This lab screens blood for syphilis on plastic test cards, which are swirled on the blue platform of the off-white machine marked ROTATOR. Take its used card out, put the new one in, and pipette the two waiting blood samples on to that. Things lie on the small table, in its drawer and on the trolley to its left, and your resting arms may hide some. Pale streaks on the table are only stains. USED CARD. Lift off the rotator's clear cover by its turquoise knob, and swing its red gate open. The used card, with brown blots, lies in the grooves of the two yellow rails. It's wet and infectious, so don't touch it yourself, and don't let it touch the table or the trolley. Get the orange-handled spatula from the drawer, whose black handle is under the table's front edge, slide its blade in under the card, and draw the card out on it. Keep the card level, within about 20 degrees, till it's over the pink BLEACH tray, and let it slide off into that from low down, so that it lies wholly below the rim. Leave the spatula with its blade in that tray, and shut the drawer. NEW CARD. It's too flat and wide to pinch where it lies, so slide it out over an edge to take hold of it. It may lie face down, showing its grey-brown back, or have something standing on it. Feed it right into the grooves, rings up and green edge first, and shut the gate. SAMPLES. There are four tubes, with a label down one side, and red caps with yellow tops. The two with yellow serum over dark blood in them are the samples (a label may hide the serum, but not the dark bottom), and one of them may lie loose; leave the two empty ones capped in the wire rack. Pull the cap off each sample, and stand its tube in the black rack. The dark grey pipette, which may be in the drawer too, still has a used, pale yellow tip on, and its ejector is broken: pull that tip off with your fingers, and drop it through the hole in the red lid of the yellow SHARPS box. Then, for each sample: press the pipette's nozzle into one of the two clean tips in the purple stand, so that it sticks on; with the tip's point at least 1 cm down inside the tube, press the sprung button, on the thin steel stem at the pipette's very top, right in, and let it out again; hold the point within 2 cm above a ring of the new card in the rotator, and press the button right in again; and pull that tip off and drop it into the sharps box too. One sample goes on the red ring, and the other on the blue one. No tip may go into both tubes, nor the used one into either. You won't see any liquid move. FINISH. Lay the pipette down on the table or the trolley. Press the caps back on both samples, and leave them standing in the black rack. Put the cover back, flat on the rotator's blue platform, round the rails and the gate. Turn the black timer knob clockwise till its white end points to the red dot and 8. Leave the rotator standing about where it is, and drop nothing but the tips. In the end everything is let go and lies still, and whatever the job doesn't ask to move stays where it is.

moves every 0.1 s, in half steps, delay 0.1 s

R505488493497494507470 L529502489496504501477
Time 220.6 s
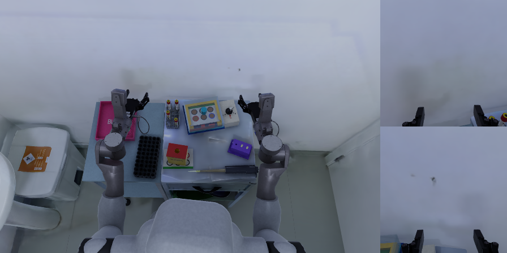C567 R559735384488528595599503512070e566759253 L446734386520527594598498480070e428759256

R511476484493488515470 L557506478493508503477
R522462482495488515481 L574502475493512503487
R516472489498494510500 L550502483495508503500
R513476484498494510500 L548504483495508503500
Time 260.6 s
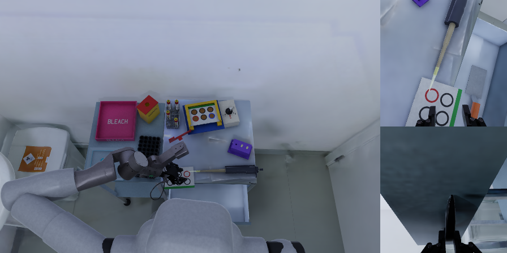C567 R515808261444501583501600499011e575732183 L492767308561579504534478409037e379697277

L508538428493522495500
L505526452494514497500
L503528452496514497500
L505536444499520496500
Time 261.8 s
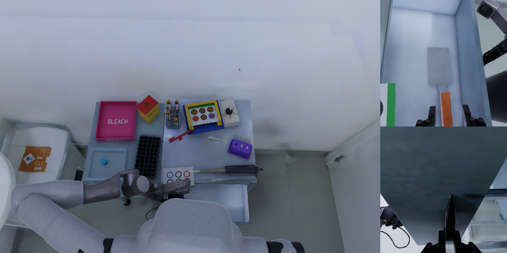C567 R515808261444501583501600499011e575732183 L494789283564575482498478402037e380705276

L505528495
L503524494
L501520496
L501516496500502500500
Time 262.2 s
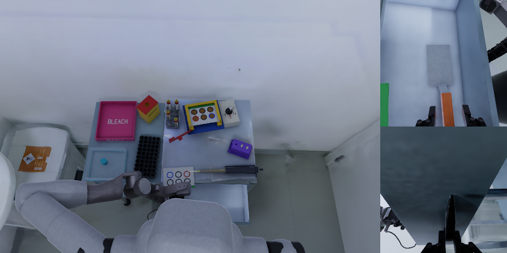C567 R515808261444501583501600499011e575732183 L495794282564575482497478402037e381708278

L503516496
L503516496
L503516494
L501510496
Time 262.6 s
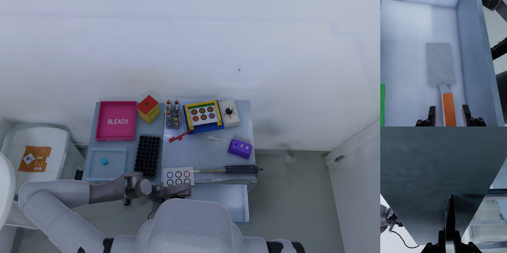C567 R515808261444501583501600499011e575732183 L495797282564575481496479402037e382709278

L499504496
hold
hold
L507522497
L515542495
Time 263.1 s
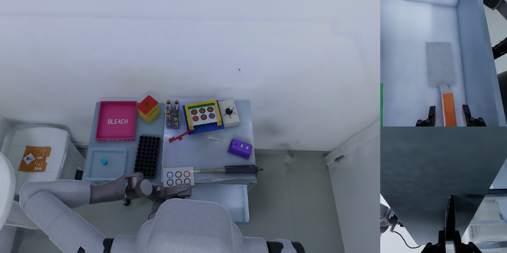C567 R515808261444501583501600499011e575732183 L495799282564575482496479402037e383710279

L520550492
L520548490
L512528492500500500462
L503510494500500500462
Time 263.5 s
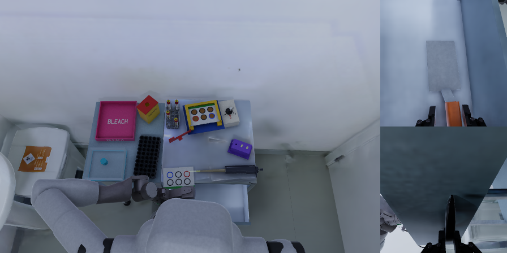C567 R515808261444501583501600499011e575732183 L499807281564575482496479402030e387715282

L500502498500500500477
L500500498500500500481
L500500498500500500481
L500502498500500500481
L500472498
L502442498
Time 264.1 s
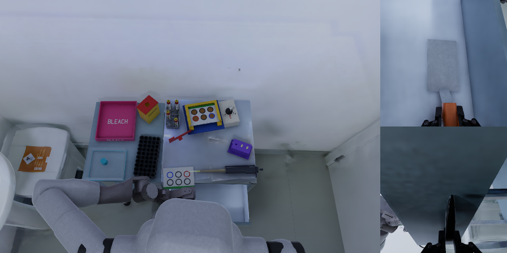C567 R515808261444501583501600499011e575732183 L499808281564575482497479402020e387716282

L516418503498490498490
L526412503498482498490
L533402506496478497490
L538394513494474497490e492508486
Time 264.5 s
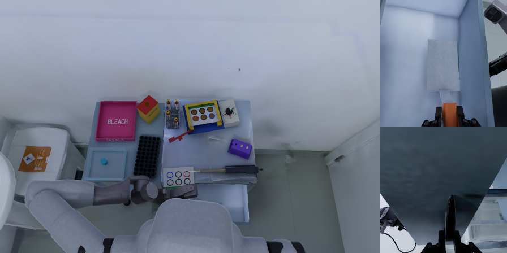C567 R515808261444501583501600499011e575732183 L502793280565575485506476403020e385713280

L540392534494472497490e503516494
L543392543493470497490
L540402567494468499490
L536410578496470499490
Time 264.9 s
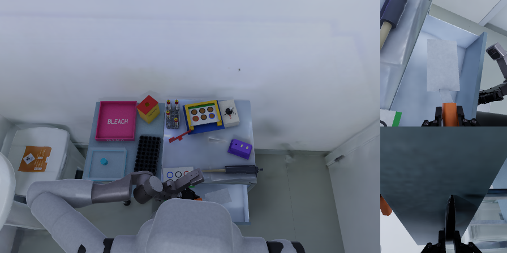C567 R515808261444501583501600499011e575732183 L509773287567574495528469409020e386714281

L527432584500474500490
L520452577502478500490
L515462572500478500490
L511472549500484498490
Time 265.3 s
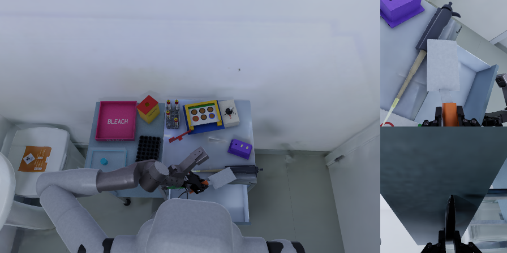C567 R515808261444501583501600499011e575732183 L514761302566575505545466417020e391714287

L506478552502480498490e513508509
L505480560500472498490e516510511
L507482550500476498490
L503486537502474500490
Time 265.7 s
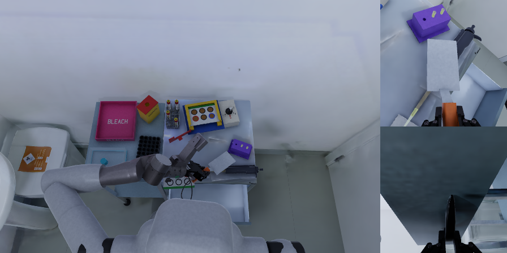C567 R515808261444501583501600499011e575732183 L515757313564575516558466426020e394714290

L503486539504468499490
L504488521504480499490
L502494511504480501490
L501494516506468503490
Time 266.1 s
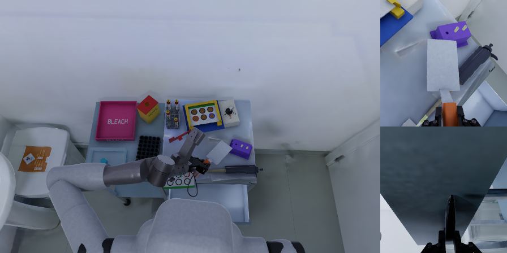C567 R515808261444501583501600499011e575732183 L514756320559575531572469438020e398716293

L502496511505466505490
L503496507505466505490
L503496507507466507490
L505496505506466509490e568366580
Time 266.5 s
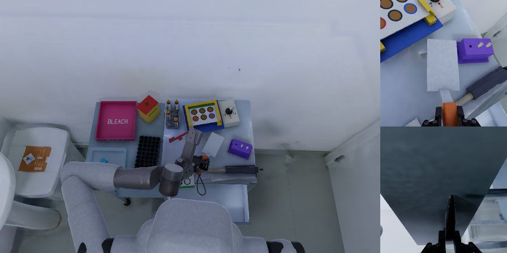C567 R515808261444501583501600499011e575732183 L513755323545575548587474459020e407716298

L502500513508476510490
L496498524512486510490
L496510511505486507490e550416524
L498504510505490505490e542434516
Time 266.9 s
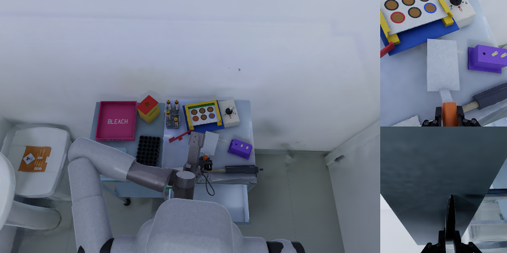C567 R515808261444501583501600499011e575732183 L514757324532576557595479475020e419697308

L498496510506496503490
L499496504
hold
hold
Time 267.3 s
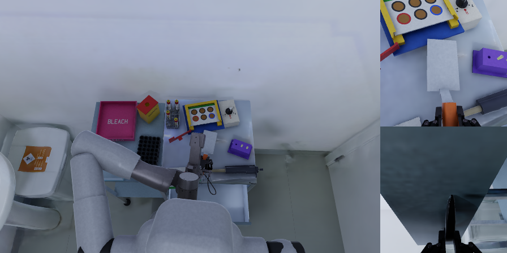C567 R515808261444501583501600499011e575733183 L513757325529575559596481477020e423690310

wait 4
R501500529 L499512508
R501500559 L495522515500500498490
R501500557 L493520513
R501500557 L492512521e492480499
R501500567 L494504533e488474498
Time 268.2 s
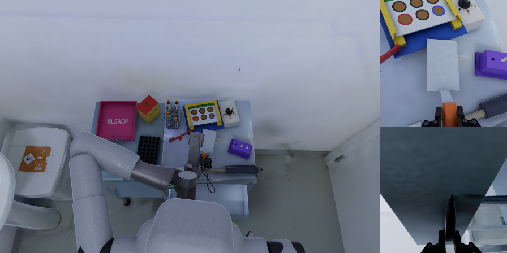C567 R515808269444501583500600498011e576735185 L513760327530575559595481477020e422691310

R501500557 L490498533
R502500555 L490500529
R502500565 L492502533
R502500555 L492500529
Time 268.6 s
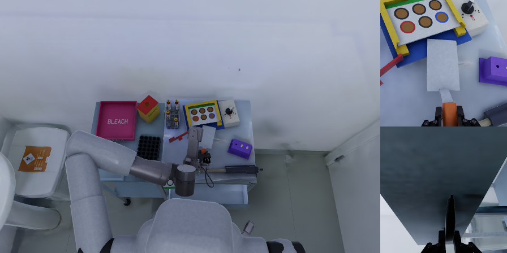C567 R516808281444501583500600498011e576738189 L512760333530575559595481477020e420688309

R502500555 L492500529
R501500567 L494500533
R501500557e486520518 L492498529
R501500549e485518515 L492498531
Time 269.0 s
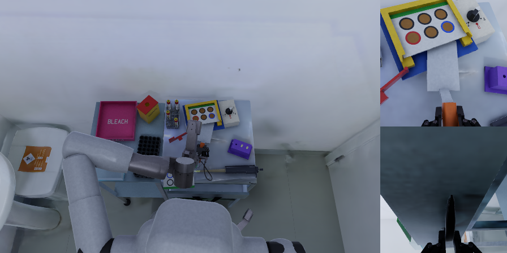C567 R516808292443501582500600498011e576742193 L511760339529575559595481477020e418687309

R502500553 L493498537
R500500553 L489498545
R500500543 L491498545e481520494
R500500522 L491498545e481524492
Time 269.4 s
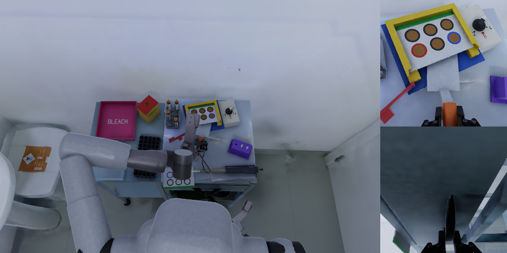C567 R516808301443501582500600499011e574746197 L509760346529575559595481477020e416687308

R500500510 L490502543
R500500508 L493496525502500498490
R500500508 L496492509505500497490
R500500508 L500494498
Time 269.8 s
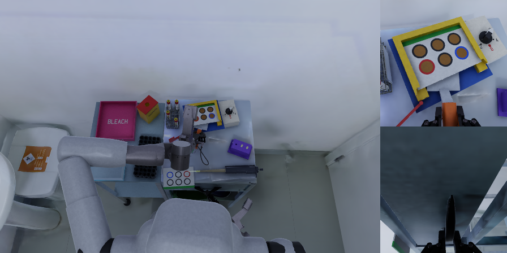C567 R516808302443501582500600499011e574746198 L508759353530574560595481477020e413690307

R500500508 L498494498504500499490e494514497
R500500508 L501496492e498514500
R500500508 L505500485
R500500508 L506500477
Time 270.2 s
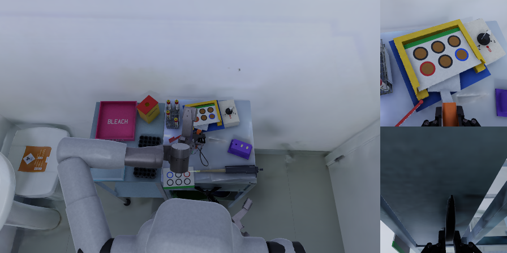C567 R516808302443501582500600499011e574746198 L508759352530572562595481476020e413691307

R500500508 L510500471
R500500508 L511500461
R500500508 L511500455
R500500508 L511500451
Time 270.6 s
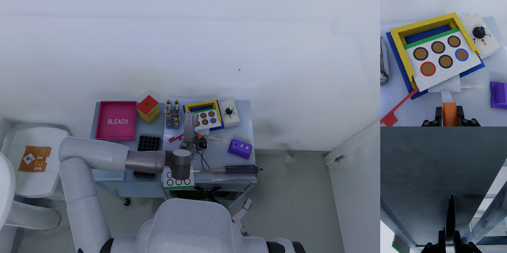C567 R516808302443501582500600499011e574746198 L509758346530572562595481477019e414692307

R500500508 L511502451
R500500508 L511502451
R500500508 L511502451
R500500508 L511502455e525480509
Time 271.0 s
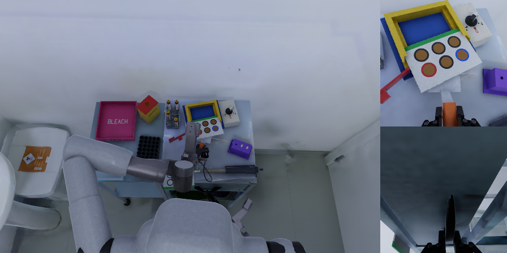C567 R516808302443501582500600499011e574746198 L511758337530572563595481477019e417692308

R500500508 L509502463e527472509
R500500508 L507498473
R500500508 L503500484
R500500508 L505500487
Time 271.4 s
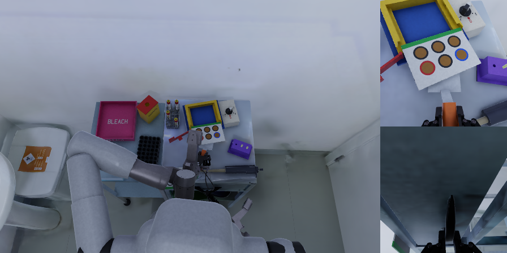C567 R516808302443501582500600499011e574746198 L512759330530572562595480476019e421689310

R500500508 L503500486e518474503
R500500508 L505500485e522468504
R500500508 L502496488
R500500508 L503498486
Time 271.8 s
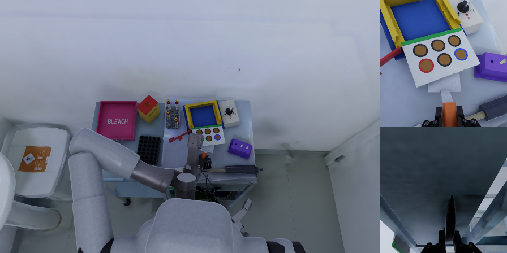C567 R516808302443501582500600499011e574746198 L513759327530572562595480477019e424686310

R500500508 L503500484
R500500508 L504500491e516480501
R500500508 L503500496e512480500
R500500508
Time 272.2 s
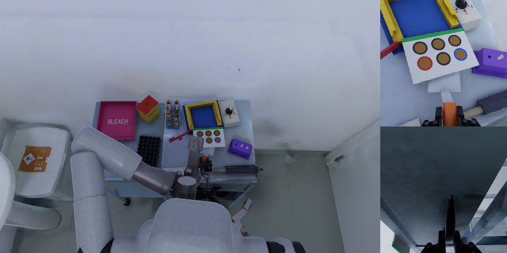C567 R516808302443501582500600499011e574746198 L513759325530573562595480477019e426684311

R500500508
R500500508
R500500508
R500500508
R500500508
R500500508
R500500508500502500524 L501484496
R500500508500502500524 L501468494
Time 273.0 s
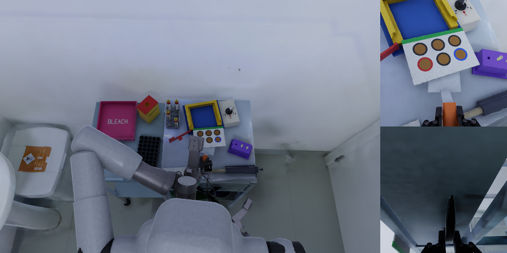C567 R516808302443501582500600499013e574746198 L513758325530573562595481476019e426682310

R499500504500502500518 L497456506
L487454516
L469458533
L457464545
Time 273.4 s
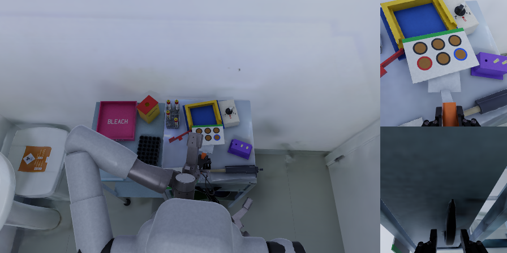C567 R516808303444501583501600499033e573746198 L511751326530573561595481476019e421679309

L455472542
R514500478 L454476540
R529500457 L449478543
R534500451 L451480544
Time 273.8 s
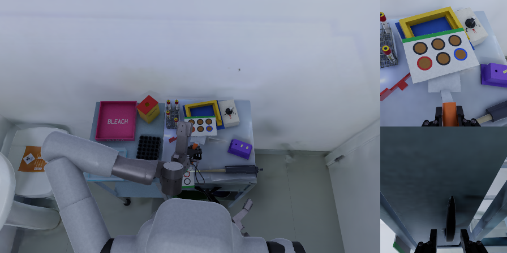C567 R518807301444501583500600499033e574746197 L502746334531573561595481475019e408677303

R517500473 L447486541502496500490e443516467
R505498493 L441490542e440524462
L446494537
L443496534
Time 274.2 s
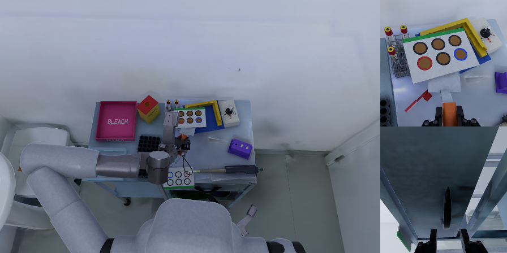C567 R521808296444502583501600498033e576743194 L492744342530572562595481476019e396678296

L437496533
L439498531502496502490
L438498529e458524455
L434500528e453530446
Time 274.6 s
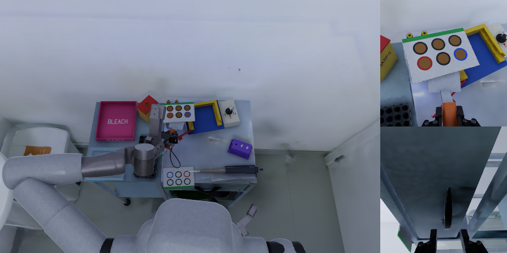C567 R521808296444502583501600498033e576743194 L480743347529572563595482476019e386680287

L436502525
L437500521
L431498520
L433498520
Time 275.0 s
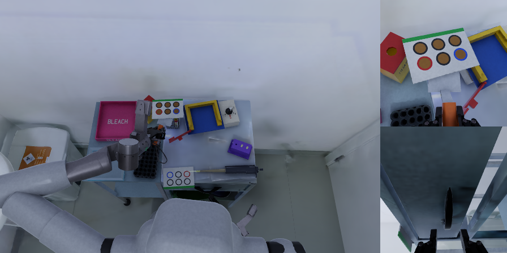C567 R521807296444502583501600498033e576743194 L468744351530572562595482475019e378684277

L433496518
L428494517
L432494516502496502490e479518451
L432494514e483518452
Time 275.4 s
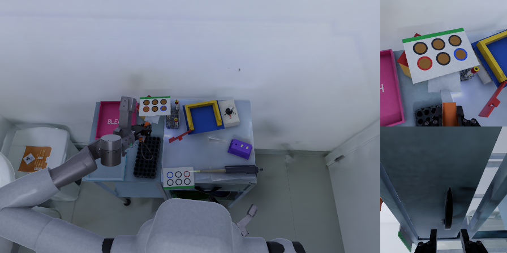C567 R521807296444502583501600499033e576743194 L454743354529572563595482476019e373685266

L431494511
L433496512
L433494510
L429494509
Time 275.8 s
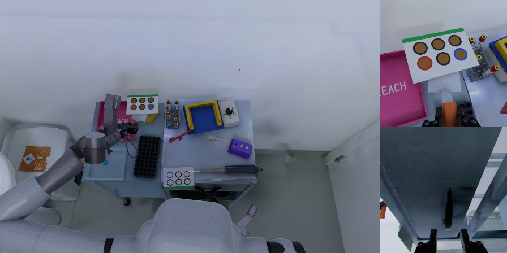C567 R521807296444502583501600499033e576743194 L442743356529573563596483476019e370688256

L431492511
L431498509
L427502507
L432504505502496502490
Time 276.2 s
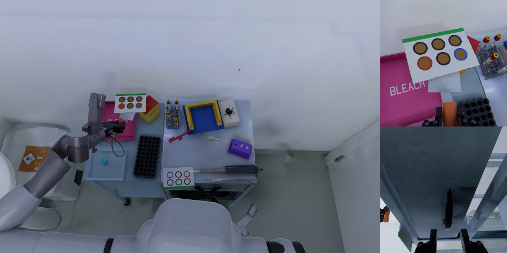C567 R521807296444502583501600499033e576743194 L429743357529572563596483476019e368689248

L437518500
L437532498
L442534497
L458544496
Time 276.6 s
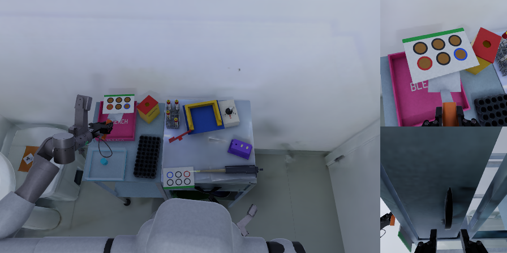C567 R521807296444502583501600499033e576743194 L416747357527572564596484476019e368690242

L472550495
L478552490
L481540492
L489532496
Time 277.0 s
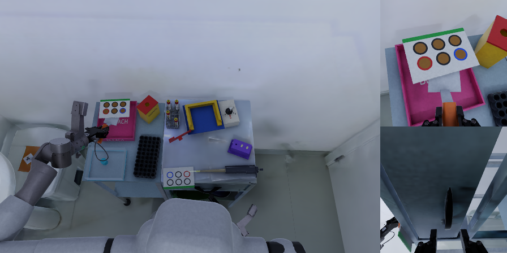C567 R521807296444502583501600499033e576743194 L411756356527572564596484477019e368690240

L494528497
L496524499
L498518500
L498516500
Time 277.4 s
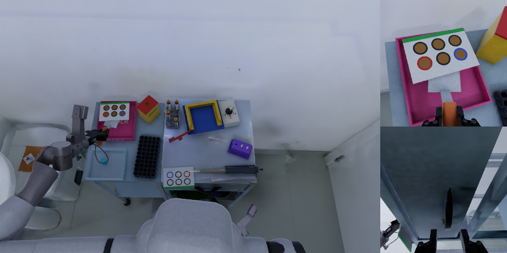C567 R521807296444502583501600499033e576743194 L410761356527572564596484477019e368690240

L498516500
L498516500
L498514500
L500510500
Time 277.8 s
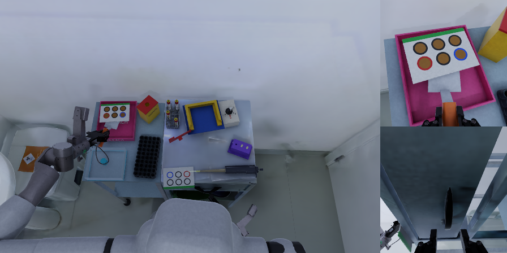C567 R521807296444502583501600499033e576743194 L410764356527572564596484477019e368690241

L500504500
hold
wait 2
L499498506488498500490
L502494509476496497490
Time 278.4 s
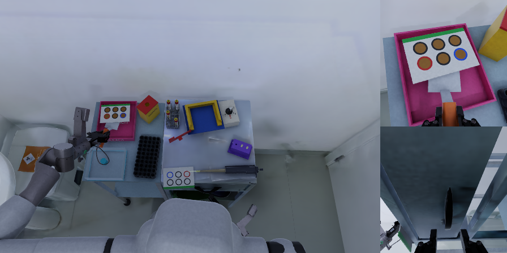C567 R521807296444502583501600499033e576743194 L410765355527574562596483478019e368690242

L504482521476496497490
L502482521474496499490
L499478524474498499490
L499474528474498497490
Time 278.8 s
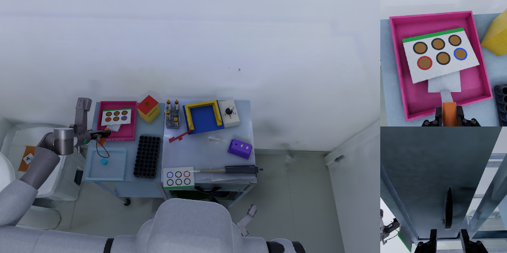C567 R521807296444502583501600499033e576743194 L411764356527585545596477485019e369689252

L496472530474498497490
L496472530476500499490
L496480524488500500490
L497488514
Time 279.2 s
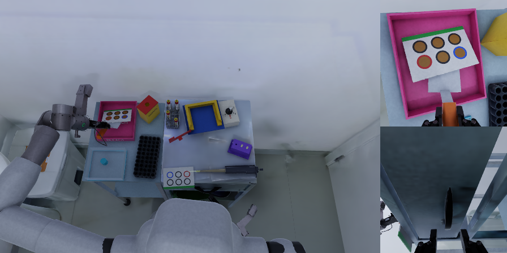C567 R521807296444502583501600499033e576743194 L410760361528592529596473490019e372687265

L499494482
L504494460
L505494450
L505494450
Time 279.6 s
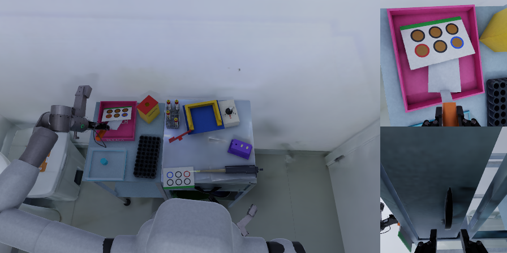C567 R521807296444502583501600499033e576743194 L411759356528592528596474490019e371687262

L505494450
L505494450
L506494448
L505494450
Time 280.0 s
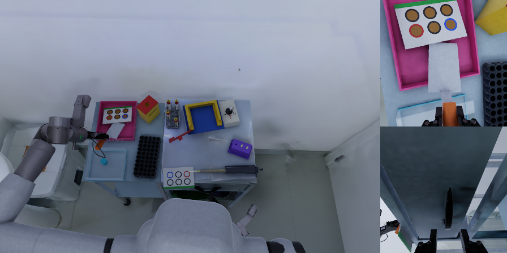C567 R521807296444502583501600499033e576743194 L412758346528592528596474490019e369688253

L516508493514492503490
L526522535526486505490
L533532541528486505490
L531536540528486505490
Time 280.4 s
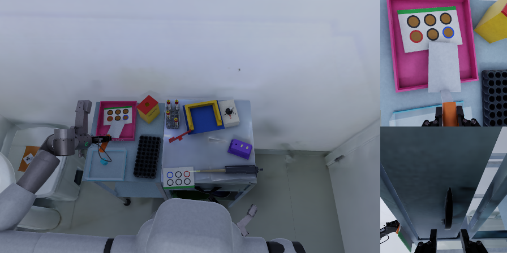C567 R521807296444502583501600499033e576743194 L414760348523587543597477494019e368689248

L533536539528488505490
L532534535523488506490
L523526519514492503490
L518524514510496502490
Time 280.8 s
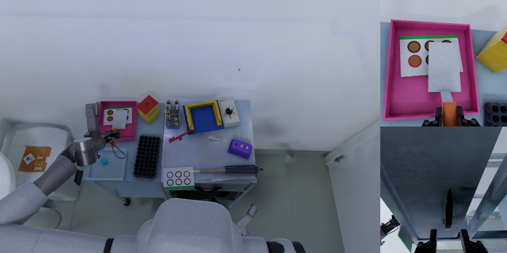C567 R521807296444502583501600499033e576743194 L420766357515578561598482500019e369690253

L513524519512494502490
L513524515510494502490
L510520510507496503490
L507516507506498503490
